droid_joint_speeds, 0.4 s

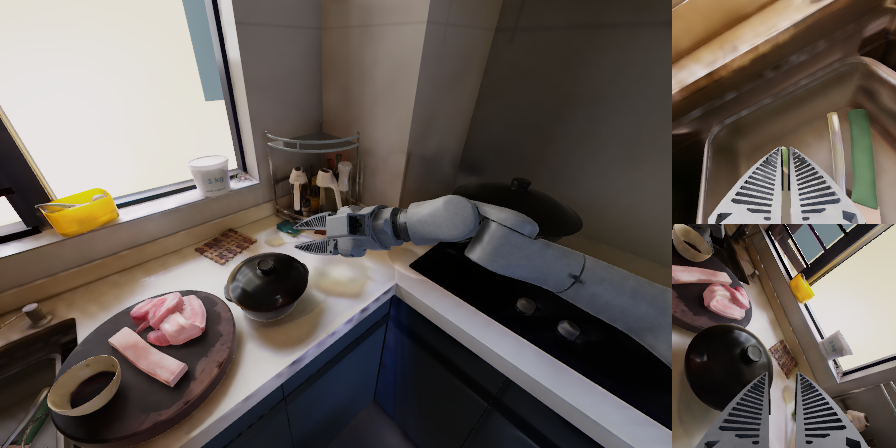R joints -10 -53 -49 -127 3 -19 34, 551 97 218, 44 79 -42, 65 4 76, 34. L joints 102 47 -37 -94 -46 33 8, 292 772 -93, 49 49 -72, 36 -87 -35, 7. Base. Camera 46 23 580, 84 -1 -54, 0 -100 1

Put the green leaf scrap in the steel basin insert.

[0.00, 0.00, 0.00, 0.00, 0.00, 0.00, 0.00, 0.71, -0.08, 0.00, 0.11, 0.11, 0.04, -0.08, -0.01, 0.96, 0.000, 0.000, 0.000]
